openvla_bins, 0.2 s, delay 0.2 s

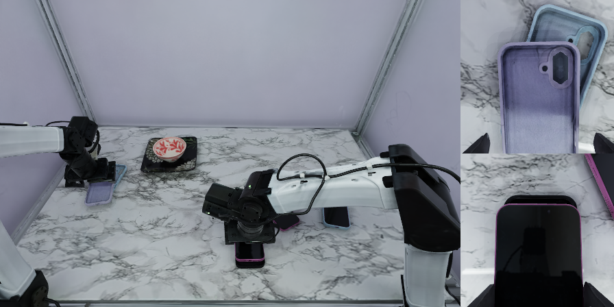R 47 212 667, 2 49 87, 100 -3 0, 71. L -417 89 805, -9 51 86, 98 -12 18, 89. Camera 645, 1 -76 -65

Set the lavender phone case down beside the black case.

128 128 128 128 128 128 166 128 131 131 128 128 128 244
